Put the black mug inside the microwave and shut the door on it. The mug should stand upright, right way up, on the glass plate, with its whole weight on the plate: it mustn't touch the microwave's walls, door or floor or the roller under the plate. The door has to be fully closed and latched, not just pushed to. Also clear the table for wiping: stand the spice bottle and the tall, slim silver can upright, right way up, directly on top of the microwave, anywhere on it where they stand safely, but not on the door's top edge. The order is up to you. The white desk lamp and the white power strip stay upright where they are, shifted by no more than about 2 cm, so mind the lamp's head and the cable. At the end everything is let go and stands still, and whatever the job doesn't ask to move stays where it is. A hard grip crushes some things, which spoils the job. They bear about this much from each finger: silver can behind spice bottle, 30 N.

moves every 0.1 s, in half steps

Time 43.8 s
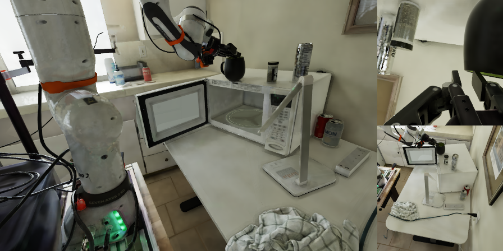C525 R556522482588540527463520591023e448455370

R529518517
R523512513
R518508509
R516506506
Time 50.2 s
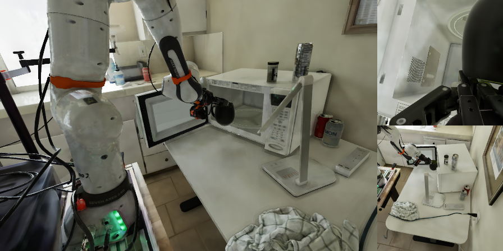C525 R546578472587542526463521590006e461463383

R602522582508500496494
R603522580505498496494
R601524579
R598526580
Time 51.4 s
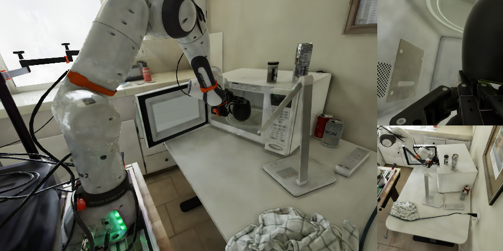C525 R573586494588540526464520591006e480483397

R515526510
R512516508
R510508507
R508504506
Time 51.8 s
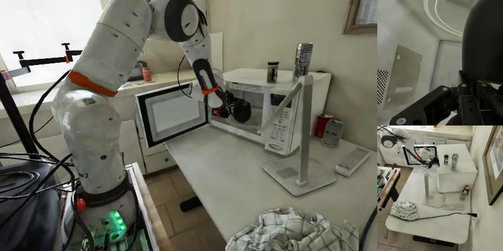C525 R574588494588541526464519591006e481485398

R507502504
R507504504
R506504502
R504504501
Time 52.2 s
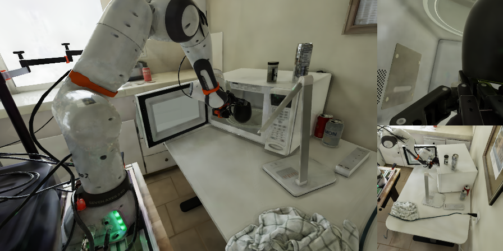C525 R575588495587540527463520591006e481486398

hold
hold
hold
R496502502
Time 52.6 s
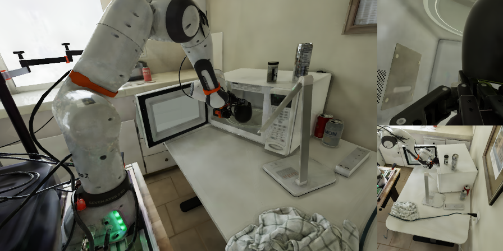C525 R576588495587540528462520590006e482486398

R497498501502502501514
R497494501502502501513
R497494501500502500513
R495500497
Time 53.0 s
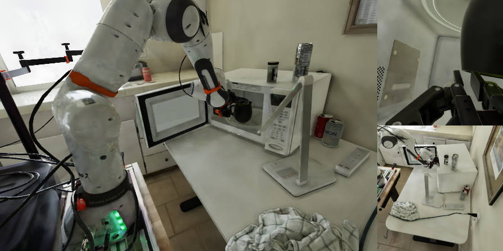C525 R576587496588539528463519591019e482486398

R493506493
R492510490
R491510489
R491510489
R491510489
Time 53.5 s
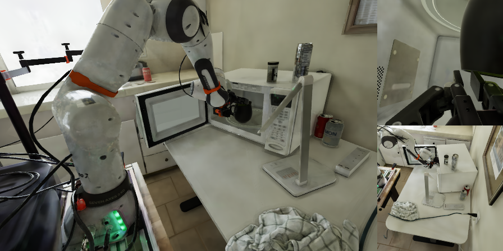C525 R576587496588539528463519591019e482486398

R492508490
R496502492
R498498496
R499494497
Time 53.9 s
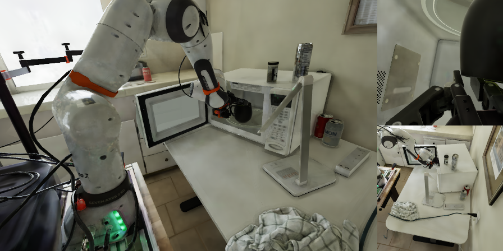C525 R575588495587541527463518591019e482486398

R499494497
R501494498
R501494498
R501496498
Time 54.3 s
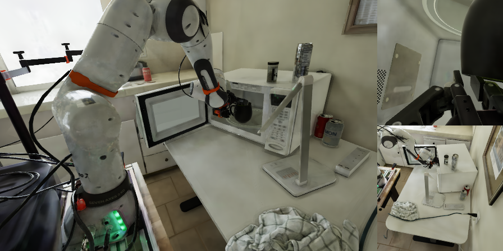C525 R575588495587540527463519591019e481486398

R498496499
hold
hold
R482488495
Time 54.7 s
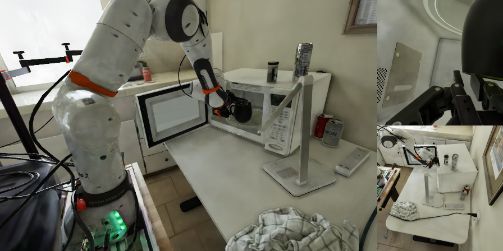C525 R575587495588540527463520591019e481485398

R466478489
R449466483
R438456478
R427452468
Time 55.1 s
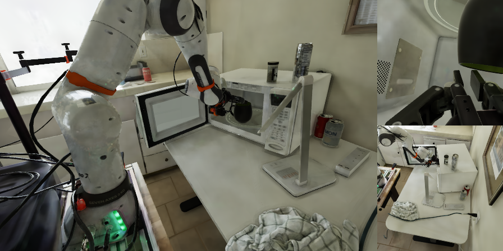C525 R569584493587540527463520591019e477480396

R421450460
R403444443
R387438432
R370426421
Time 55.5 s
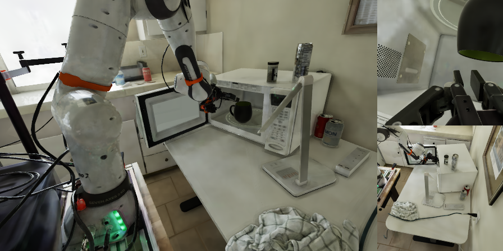C525 R555577487587541526462522590019e469470390

R360414414506500502500
R359402416506500513500
R360392418505500525500
R362384425504496537500
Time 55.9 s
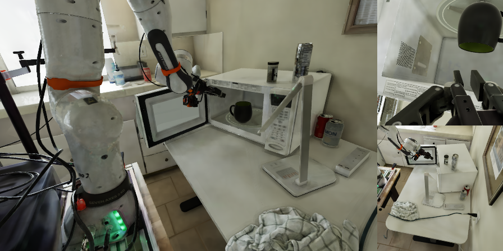C525 R535566477584548525462518591019e452459377

R367374433501494542500
R377378442501492542500
R388386447503492538500
R391400461503492536500
